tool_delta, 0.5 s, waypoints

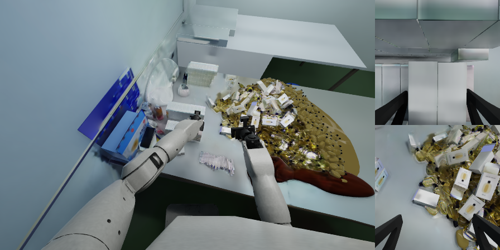R 346 733 432, 9 62 78, 99 -17 2, 89. L 69 860 519, 7 92 39, 98 0 -18, 74. Base. Camera 999, 1 85 53, 100 -1 0

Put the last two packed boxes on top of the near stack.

L503502498500501500502 B500500500
